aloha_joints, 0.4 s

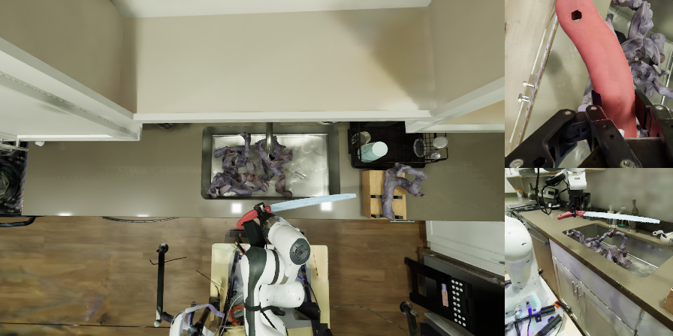R joints -4 -56 1 -156 26 110 58, 322 79 205, 21 38 -90, 88 33 34, 35. Camera 420 54 1150, 9 6 -99, 5 -100 -6
[-0.067, -0.977, 0.021, -2.719, 0.448, 1.921, 1.006, 0.40]

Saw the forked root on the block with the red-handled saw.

[-0.180, -1.017, -0.127, -2.761, 0.440, 1.990, 0.975, 0.00]
